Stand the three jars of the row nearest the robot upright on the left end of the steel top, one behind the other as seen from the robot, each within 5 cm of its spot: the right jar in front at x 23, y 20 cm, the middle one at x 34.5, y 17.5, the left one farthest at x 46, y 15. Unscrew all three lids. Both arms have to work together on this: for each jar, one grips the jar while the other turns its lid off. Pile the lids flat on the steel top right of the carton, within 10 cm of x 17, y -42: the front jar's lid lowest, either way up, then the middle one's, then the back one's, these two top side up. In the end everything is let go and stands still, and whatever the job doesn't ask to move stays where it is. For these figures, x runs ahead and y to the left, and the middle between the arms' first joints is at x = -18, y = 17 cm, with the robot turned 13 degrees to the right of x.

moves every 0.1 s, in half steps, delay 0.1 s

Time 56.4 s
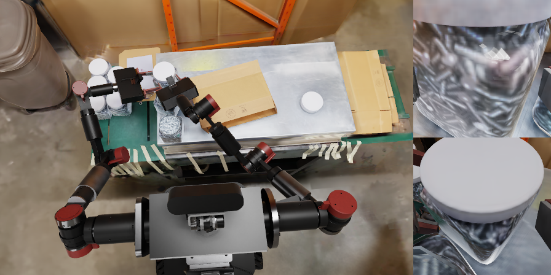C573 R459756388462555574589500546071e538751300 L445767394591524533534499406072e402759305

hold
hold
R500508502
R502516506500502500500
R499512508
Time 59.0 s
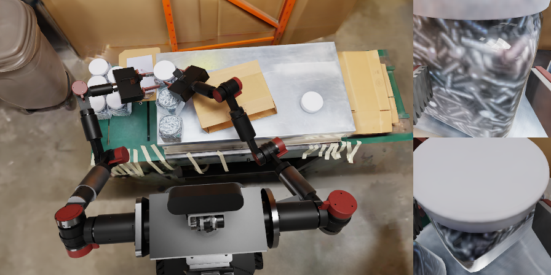C573 R462758394434555551560500580067e551752310 L445768395591525533535500406056e401759305

R509502511500464500490
R507502511500464500490
R507500511500468500490
R503498508500472500490
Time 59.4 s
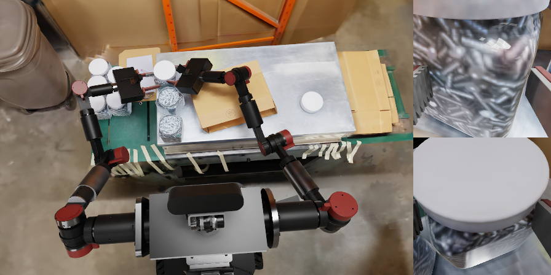C573 R463758396423555532537500593066e554746317 L445768395591525533535500406056e401759305

R504500506500480498490
R502500502500488498490
R498502498498494500490 L500500500500500500514
R498502498 L500500500500500500511
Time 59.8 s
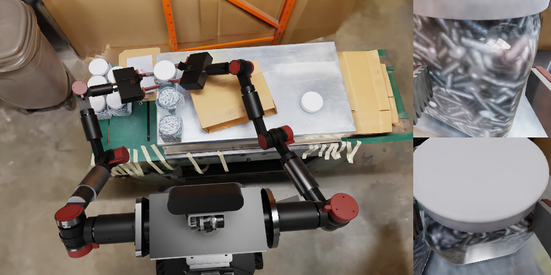C573 R463758397420555523528500596066e553740319 L445768394591525533534500406063e402759305

hold
hold
hold
hold
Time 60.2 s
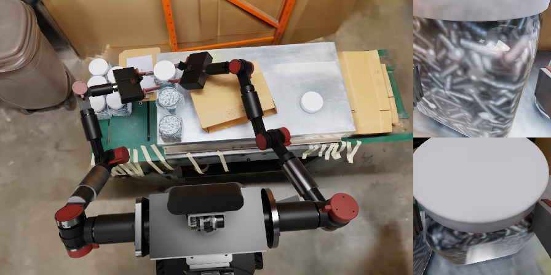C573 R463758397420555523528500596066e551738318 L445768394591525533534500406067e402759305

R500502500500498498514
hold
hold
Re506504502
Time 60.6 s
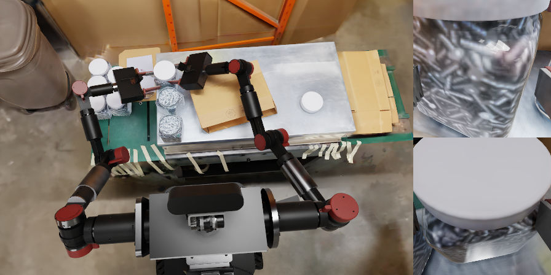C573 R463759396420556523527499596071e550738318 L445768394591525533534500406067e402759305

Re508504503
Re506504502
R506492498e508506503
R514484497e508508503
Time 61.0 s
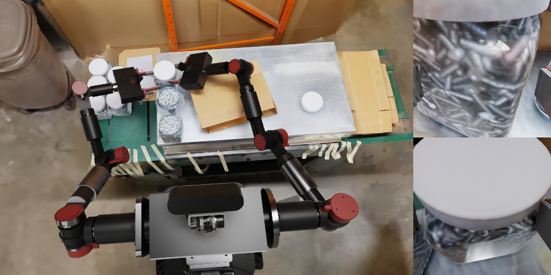C573 R463759396420556522527500596071e550738317 L445768394591525533534500406067e402759305

R517478493500510500500
R513472489500518500500
R499490482500532500500
R491504483500546500500
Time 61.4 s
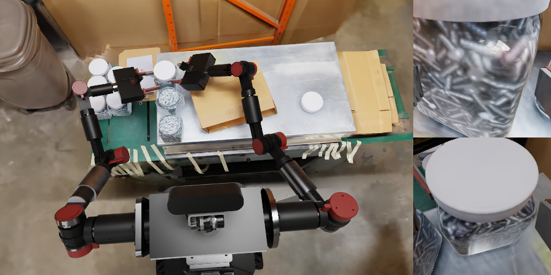C573 R466754395423556531537500593071e548743313 L445768394591525533534500406067e402759305

R487504483502548500500
R485504483500548500500
R491508487500536498500
R493502491502524498500e493512481
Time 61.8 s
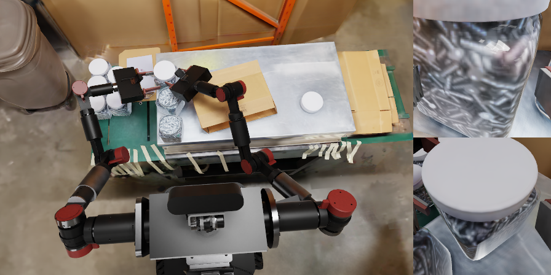C573 R463755391438556555566500575071e539752299 L445768394591525533534500406067e402759305

R496510500500512500500e510512503
R500518506
R499516508
R499512508
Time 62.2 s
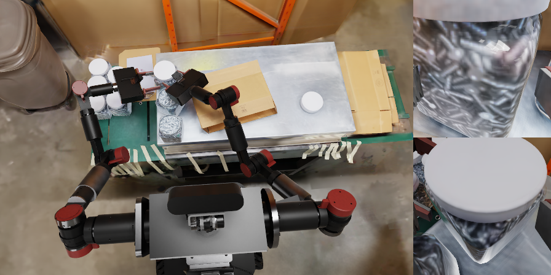C573 R461756391442555560572500569071e539754297 L445768394591525533534500406067e402759305

R502506504
R502502502e507502509
R502504502e508502507
R504504502
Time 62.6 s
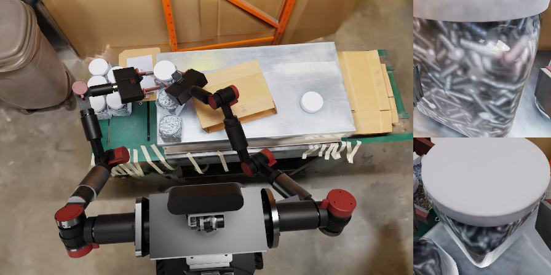C573 R461757391442555560572500569071e540754298 L445768394591525533534500406067e402759305

R504502502
R504502502
R504502500
hold
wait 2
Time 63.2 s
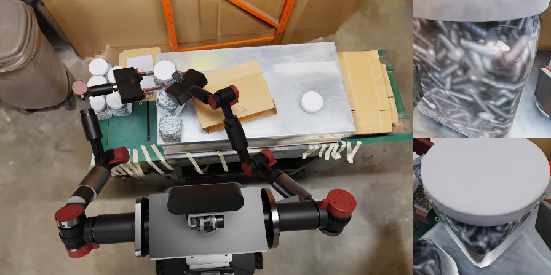C573 R461757391442555560572500569071e540754298 L445768394591525533534500406067e402759305

R506508504
R510514507
R506510506
R502506506
R502506504
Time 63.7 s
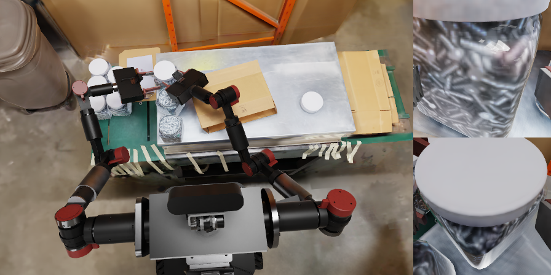C573 R461757392442554560572501569071e541755298 L445768394591525533534500406067e402759305

R502504502e507502509
R502504500e508502507
R504504502
R502504500
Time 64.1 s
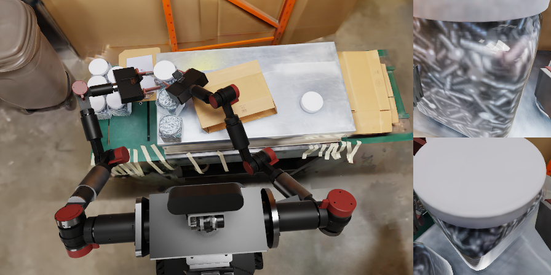C573 R461758392442554560572501569071e541755299 L445768394591525533534500406067e402759305

hold
R502504500
R502504502
R502506502
R500510502
R498508504
R498504506
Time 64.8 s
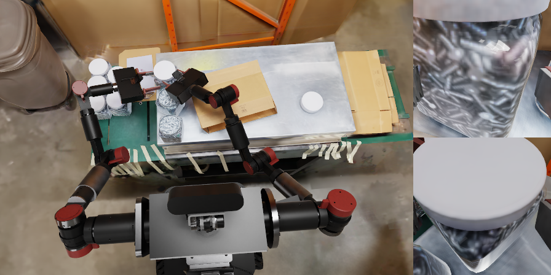C573 R461758393442554561573501569071e541754300 L445768394591525533534500406067e402759305

R500504504
R500504502
R500504502500500498479
R502504502500500498479e508502507
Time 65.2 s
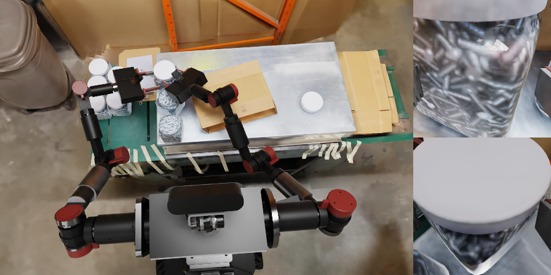C573 R460759393442555560572499570064e542754300 L445768395591525534535500406067e402759305

R502502500500502500486e508502507
R502502500498502502489
R502502500498500500490
R502500500498500500490
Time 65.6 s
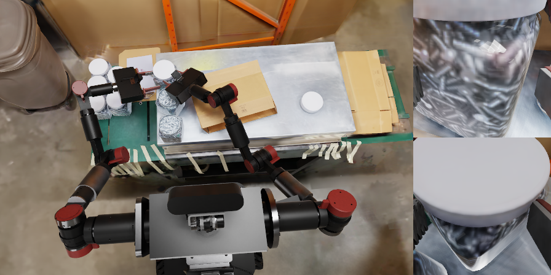C573 R460759393442555560572499570060e542754301 L445768395591525534535500406067e401759305

hold
hold
hold
hold
R500502502500502502514
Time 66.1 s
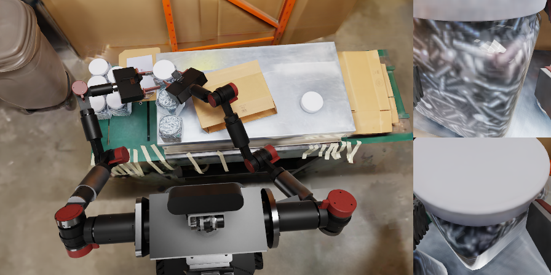C573 R461759393442555560571499570059e542754301 L445768395591525534535500406067e401759305

R498502504500502502511
R502494498500500500506
R509486491
R515476491500494500500
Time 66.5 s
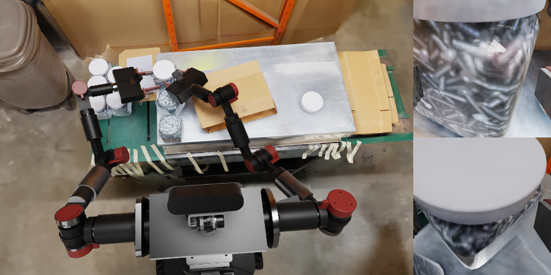C573 R462759393443556560572499569069e543754302 L445768395591525534535500406067e401759305

R516472495500486500500
R512484505500476502500
R509498513498470502500
R507504513498476502500
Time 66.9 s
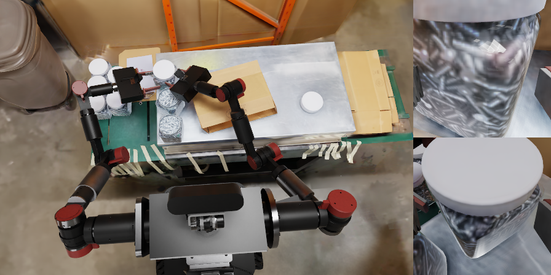C573 R464757392433557548558499581069e546753305 L445768395591525534535500406067e401759305

R505500510500482502500
R501506508500492500500
R498512506
R496512504
